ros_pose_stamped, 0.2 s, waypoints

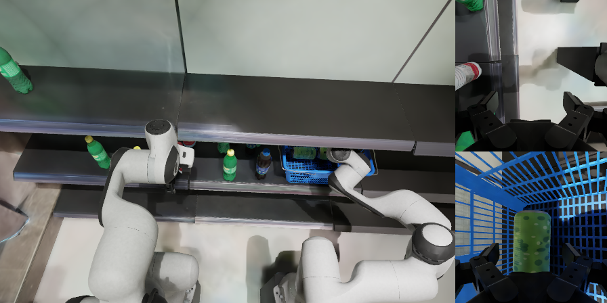R 625 -472 82, 51 -27 -82, -85 0 -53, 82. L 324 251 303, -1 0 -100, -100 -1 1, 85. Camera -137 47 1250, 54 1 -84, 5 -100 2
right_pose: {position: {x: 0.6246, y: -0.4723, z: 0.0817}, orientation: {x: -0.645, y: 0.702, z: -0.285, w: 0.100}}
right_gripper: {position: 0.0821}
left_pose: {position: {x: 0.3238, y: 0.2510, z: 0.3029}, orientation: {x: 0.709, y: -0.705, z: -0.006, w: 0.003}}
left_gripper: {position: 0.0849}

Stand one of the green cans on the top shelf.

right_pose: {position: {x: 0.6266, y: -0.4659, z: 0.0610}, orientation: {x: -0.665, y: 0.712, z: -0.219, w: 0.042}}
right_gripper: {position: 0.0817}
